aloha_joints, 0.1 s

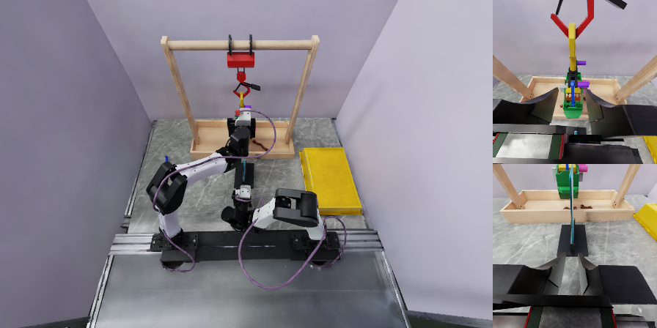R joints 79 114 44 37 82 32, 223 11 82, 100 -6 -7, -6 -100 0, 28. L joints -47 105 76 25 -45 -3, 452 14 282, 100 -1 -3, -1 -100 0, 61. Camera -184 0 968, 53 -1 -85, -1 -100 0
[-0.816, 1.828, 1.324, 0.441, -0.788, -0.051, 0.71, 1.384, 1.996, 0.772, 0.647, 1.437, 0.562, 0.32]

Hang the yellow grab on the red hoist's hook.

[-0.822, 1.828, 1.328, 0.445, -0.806, -0.062, 0.71, 1.384, 1.996, 0.772, 0.647, 1.437, 0.562, 0.32]
